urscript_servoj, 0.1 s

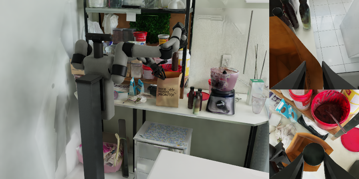R joints -62 71 -20 -91 36 57 -69, 566 -362 473, 51 44 -74, 64 -77 -1, 30. L joints -55 -10 -54 -80 22 48 -42, 465 -306 262, -7 -73 -68, -100 9 0, 24. Torso joints 699. Base. Camera -1315 -801 838, 87 36 -34, 38 -92 0
servoj([-1.0807, 1.2393, -0.3544, -1.5843, 0.6270, 0.9888, -1.2041]) # right
rq_move(171) # right
servoj([-0.9542, -0.1713, -0.9434, -1.3973, 0.3859, 0.8299, -0.7318]) # left
rq_move(186) # left
set_torso([0.699])
set_base([0.000, 0.000, 0.0000])

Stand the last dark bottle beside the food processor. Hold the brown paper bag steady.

servoj([-1.0413, 1.3328, -0.3330, -1.6162, 0.7360, 1.0144, -1.1078]) # right
rq_move(255) # right
rq_move(181) # left
set_base([0.000, 0.000, -0.0002])
